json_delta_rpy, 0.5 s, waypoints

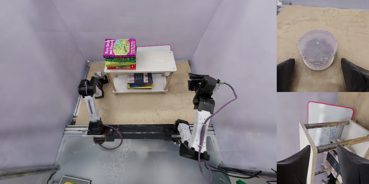R 263 -339 356, 90 -24 -37, -41 -16 -90, 48. L 518 375 26, 99 14 -10, 14 -99 0, 86. Camera -176 -3 952, 49 1 -87, 0 -100 -1

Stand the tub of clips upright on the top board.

{"right": {"position": {"x": -0.1, "y": -0.1, "z": 0.0}, "rotation": {"roll": -0.1, "pitch": 0.0, "yaw": 0.0}, "grip": 0.54}, "left": {"position": {"x": 19.4, "y": 3.4, "z": -3.9}, "rotation": {"roll": -0.2, "pitch": 0.5, "yaw": 0.0}, "grip": 1.00}}
